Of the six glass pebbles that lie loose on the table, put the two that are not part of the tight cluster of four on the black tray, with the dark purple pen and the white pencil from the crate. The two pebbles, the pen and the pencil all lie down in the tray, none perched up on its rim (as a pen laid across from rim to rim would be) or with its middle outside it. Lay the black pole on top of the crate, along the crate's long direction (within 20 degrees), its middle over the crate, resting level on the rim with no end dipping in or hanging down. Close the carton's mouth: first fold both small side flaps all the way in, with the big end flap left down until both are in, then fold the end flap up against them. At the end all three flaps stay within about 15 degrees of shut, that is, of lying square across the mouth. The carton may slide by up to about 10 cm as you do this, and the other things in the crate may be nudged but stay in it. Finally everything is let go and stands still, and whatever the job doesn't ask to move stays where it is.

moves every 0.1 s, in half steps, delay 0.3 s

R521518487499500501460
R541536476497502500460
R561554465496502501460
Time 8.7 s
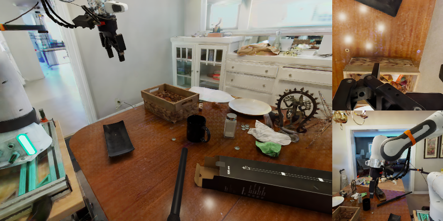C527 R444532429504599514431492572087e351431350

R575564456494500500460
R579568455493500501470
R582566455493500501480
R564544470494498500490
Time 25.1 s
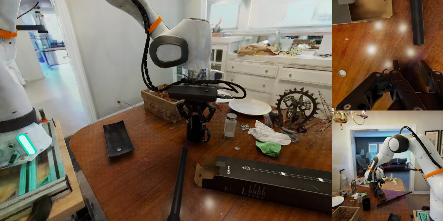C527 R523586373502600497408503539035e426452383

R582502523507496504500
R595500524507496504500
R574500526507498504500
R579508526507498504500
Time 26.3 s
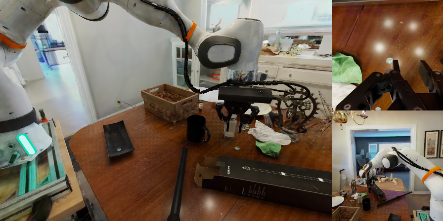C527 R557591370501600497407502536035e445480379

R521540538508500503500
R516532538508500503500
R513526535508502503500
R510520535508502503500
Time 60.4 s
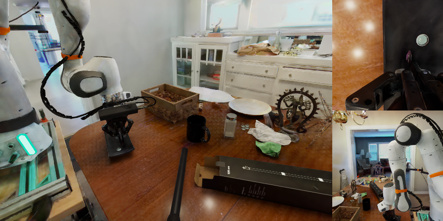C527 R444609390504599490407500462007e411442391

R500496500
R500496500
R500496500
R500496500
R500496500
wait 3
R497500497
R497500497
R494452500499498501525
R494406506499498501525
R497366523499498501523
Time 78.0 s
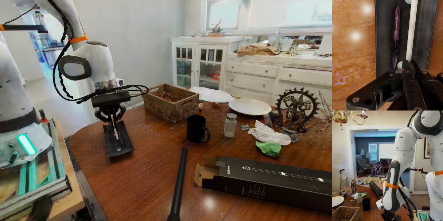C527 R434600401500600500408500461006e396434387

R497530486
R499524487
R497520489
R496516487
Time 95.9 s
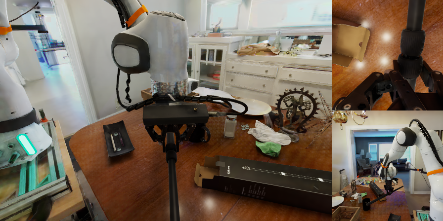C527 R497583347498600502400498497035e414441373

R504480569496492496490
R503480574496492496490
R503480576496490496490
R501480586496488496490
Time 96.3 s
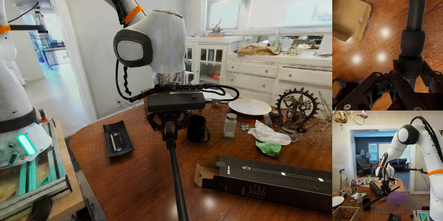C527 R497581359498600502400498491035e412439376

R501482569496492496490
R500482574496492496490
R501480575496490496490
R501478586497488497490
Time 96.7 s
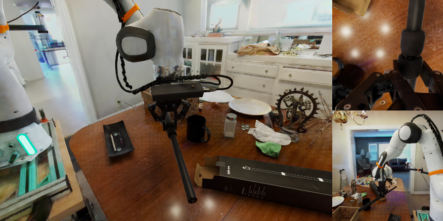C527 R497580370498600502401499484035e409438378

R503480571497492497490
R501480575497492497490
R503480576497490497490
R504478586496488499490
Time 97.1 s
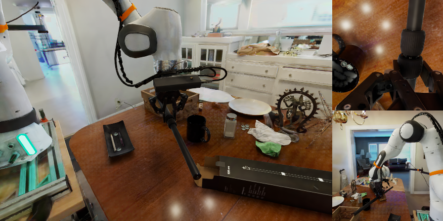C527 R497578382499600501403499477035e407438380

R507480572496492499490
R508480576496492499490
R510480581496490499490
R510478589496488499490
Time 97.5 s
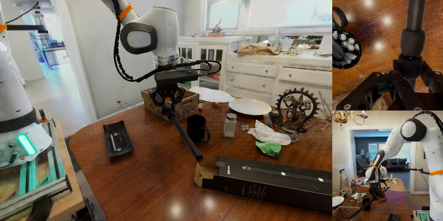C527 R496577394499600501404500471035e406437382

R510482572496492499490
R510484575496492499490
R513486578496490499490
R514486588496488499490
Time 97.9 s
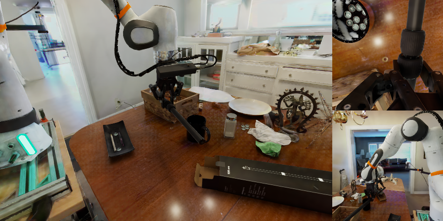C527 R496574406499600502406500465035e405437385

R514490574496492499490
R514492576493492499490
R515494581493490499490
R517494591493490499490e521520530
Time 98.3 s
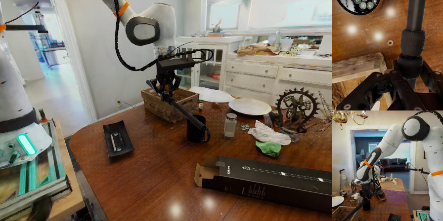C527 R495572417499600503409501459035e404438387

R518498575493492499490
R518498578494492497490
R520498579496490499490
R520496588496490499490
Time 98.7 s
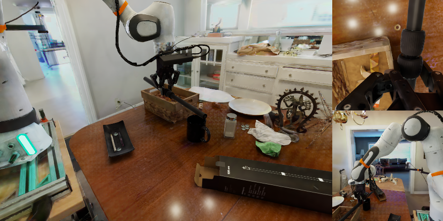C527 R495570429499600502412501453035e405438390

R520498574494492500490
R520502579493492499490
R520504585493490499490
R518506598494488497490
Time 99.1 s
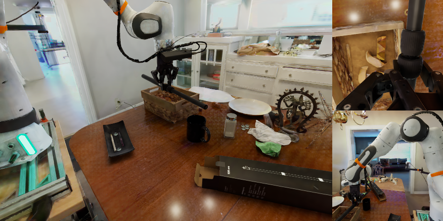C527 R495568440499600503415501447035e406440393

R517506582494492497490
R517522582494492497490
R518536583494492497490
R518544586494492497490
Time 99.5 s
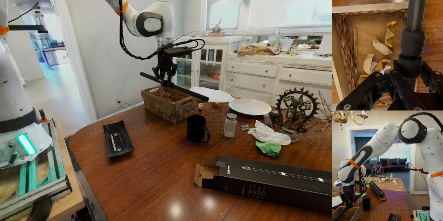C527 R495567452499600503419501441035e408443397

R518542572493494499490
R518550555493496499490
R518554538494498497490
R518554527494500497490
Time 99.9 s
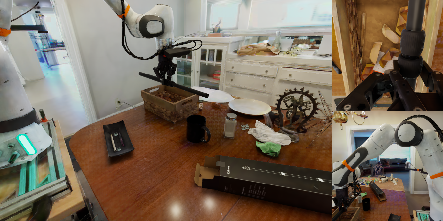C527 R495570462499600503422501437035e410447401

R517550523496500496490
R518544524497500494490
R518538524497500494490
R518534524499500493490
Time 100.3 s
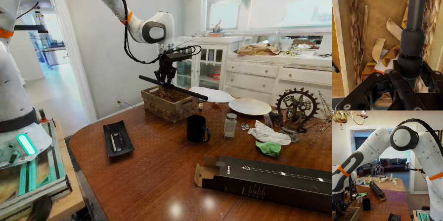C527 R495577465497600501423498436035e413451405

R518532524499500493490
R518532524499500493490
R517532523499500493490
R517526523499500493490
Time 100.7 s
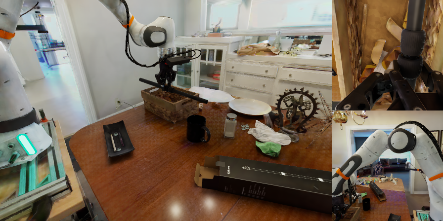C527 R495580466497600500424498436035e415453407

R517522520499502493490
R517516520499502493490
R517514520499502493490
R516512518499502493490
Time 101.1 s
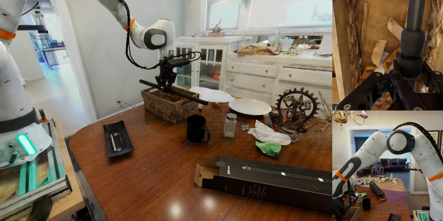C527 R495583466497600500424498435035e415454407

R516512518499502493490
R513512516500502494490
R508510511
R506506506
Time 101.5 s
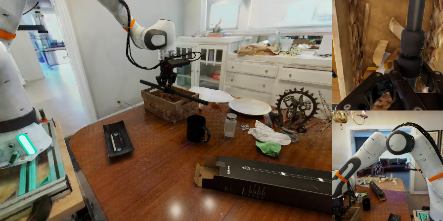C527 R496583467498600500424499435035e416455408

R503504500
hold
hold
hold
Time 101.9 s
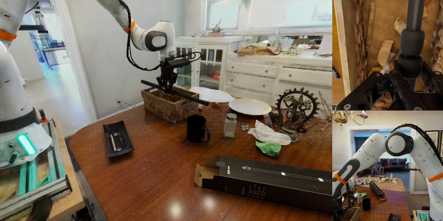C527 R498584469500600500423500436035e416456409

hold
R500458486501506499517
R501414473501512499517
R504402445506524497517
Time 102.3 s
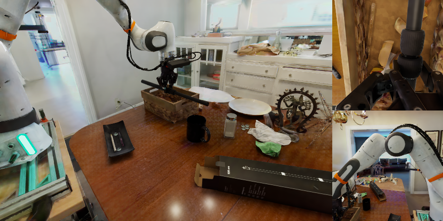C527 R498584469500600500423500436035e416456409

R500402421507532496510
R485428414506530500500
R475458404508536500500
R475480401511540500500
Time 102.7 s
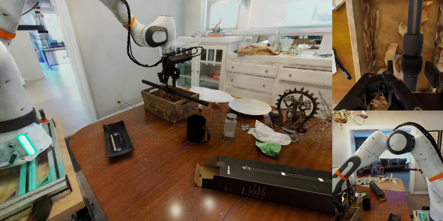C527 R503575466504600502417505444052e414452406

R472492421511534500500
R475498415511536500500
R476500414513540499500
R476498428513532499500
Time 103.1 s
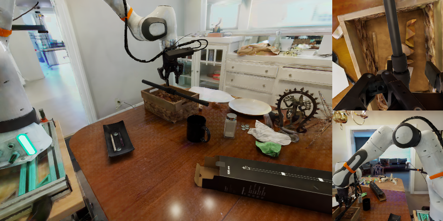C527 R504570453507600504409508459052e410446400

R477498421513534499500
R479498414514540497500
R479496428513534499500
R479498419513536499500
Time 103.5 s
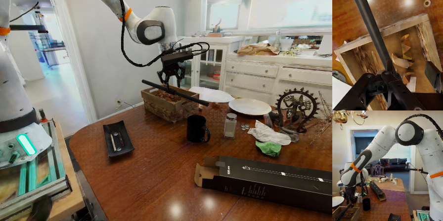C527 R505572442511599507404512476052e409443396

R480498415514540497500
R479498431513532499500
R479498422511536497500
R482498417513540496500
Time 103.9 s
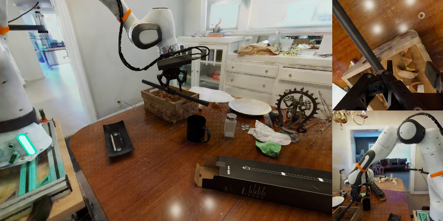C527 R506573432515598509401516495052e408441392

R479498431511532497500
R480500424513536499500
R482500417514540497500
R483498429511532497500
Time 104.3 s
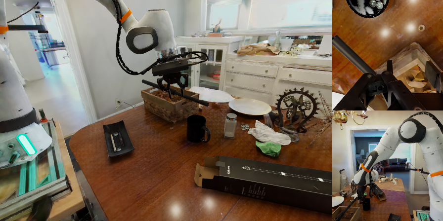C527 R507574420520597510403518514052e408440390

R482498422511534497500
R483498418513538496500
R483498432511534497500
R483500426513536496500
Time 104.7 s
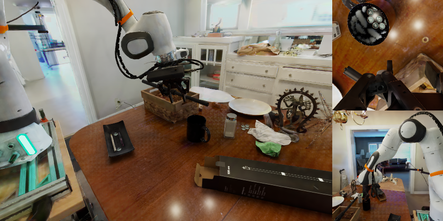C527 R509575410524596511407520531052e408439387

R485500422513538496500
R483498435511532497500
R485500428510532496500
R487500422511536494500
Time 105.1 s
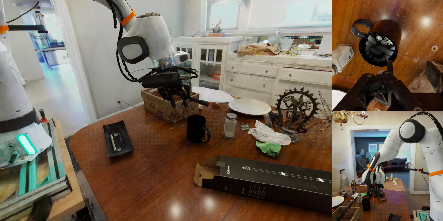C527 R510576399529595510416520550052e409439385

R486500435510528496500
R486504426508530494500
R490506419510532493500
R489506432508526494500
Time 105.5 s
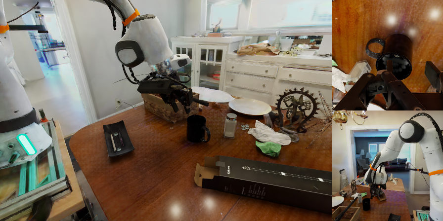C527 R511577388533594509428519566052e410439382

R490510425507528496500
R494512418507532496500
R496512434506526494500
R501514428506530494500
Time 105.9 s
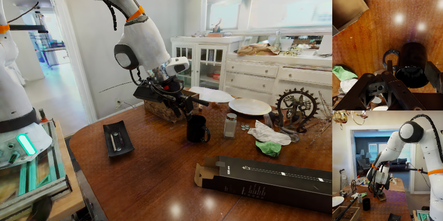C527 R511577377538592507441518579052e411439379

R507514422508534494500
R507514434506526494500e523512466
R509514426506528494500e527514462
R510514419506534494500
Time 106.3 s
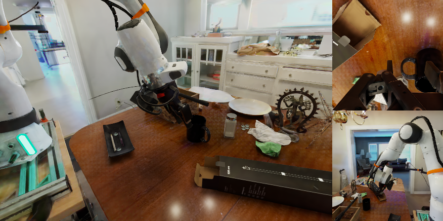C527 R511579366541591504457515589052e413440375

R507512434506528494500
R510514428506530494500
R510516422506534494500
R509514435504526496500
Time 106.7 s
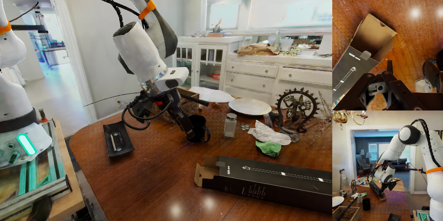C527 R512580355544590500475512596052e417442370

R510516428504528496500
R511516418506534494500
R510514431504528496500
R511516424504530496500
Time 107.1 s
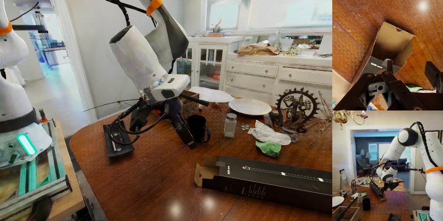C527 R514581345546589496491508599052e420444367

R513518425506530494500
R513518431506530494500
R514522441504524496500
R517526455503516497500
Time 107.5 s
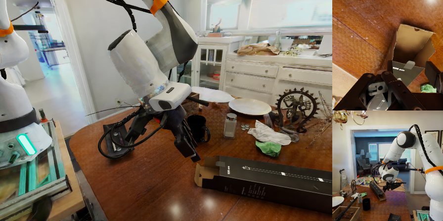C527 R515583334547588492509504599052e423447365

R517526466503512497500
R516524470503510497500
R513520476503510497500
R511516480503508497500
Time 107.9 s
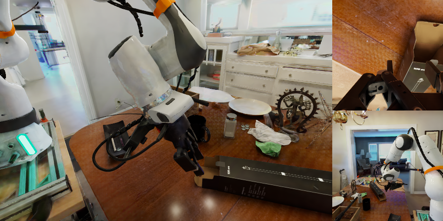C527 R517586326547587488521502598052e426450363

R511514483503508497500
R511514483503508497500
R510514482503508497500
R507512484503506497500
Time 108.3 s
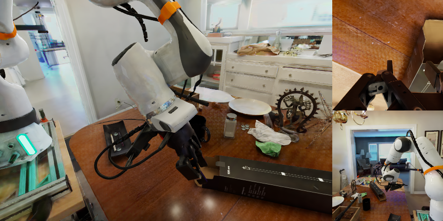C527 R519588323547587486525502597052e429453362

R504508490
R503504494
hold
hold
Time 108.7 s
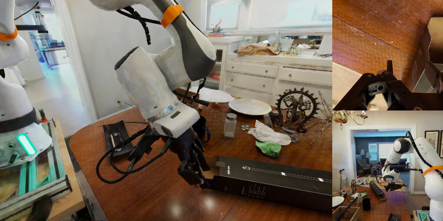C527 R520590321547587485528501596052e430455362

hold
hold
hold
hold
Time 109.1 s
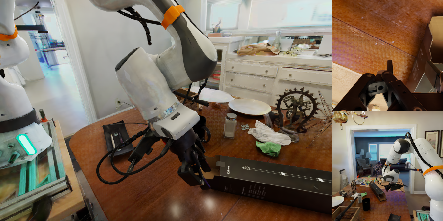C527 R520590321547587485530500596052e431455362

hold
hold
hold
hold
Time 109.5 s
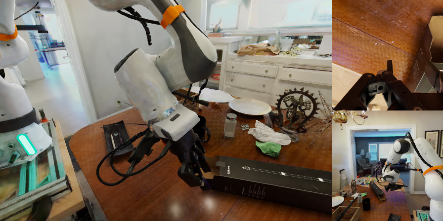C527 R520590321548587486529500596052e431455362

hold
R501530501500500500474
R501560501500500500474
R503564500499500501477
